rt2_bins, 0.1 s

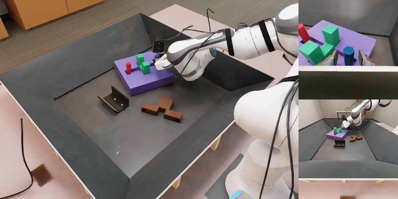R 648 -229 93, 84 16 -51, 19 -98 0, 45. Camera -19 480 803, 50 -49 -72, -70 -72 0

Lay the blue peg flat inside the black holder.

0 128 128 128 128 128 128 123
